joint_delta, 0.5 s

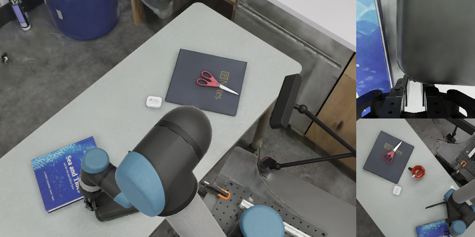R joints -186 -58 125 -165 -76 121, 529 143 34, 16 23 -96, -81 59 0, 15. Camera 51 342 1304, 26 -43 -86, -85 -52 0

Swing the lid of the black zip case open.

R509476490531500509500
